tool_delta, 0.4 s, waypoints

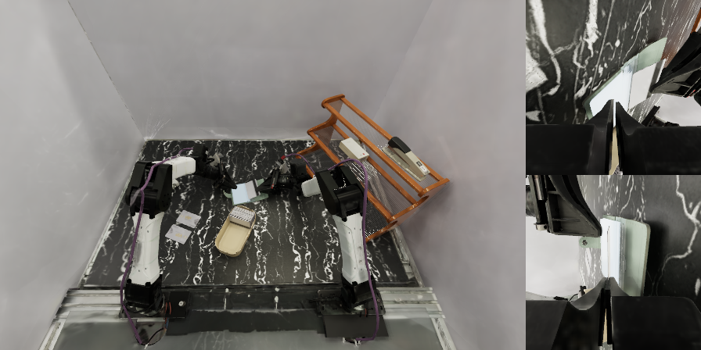R -10 780 538, -91 31 26, 35 93 9, 0. L -118 789 560, 76 63 18, 61 -78 14, 0. Camera 812, 1 79 62, 100 -1 0

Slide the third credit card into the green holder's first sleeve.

R500502500499502500499 L500501500
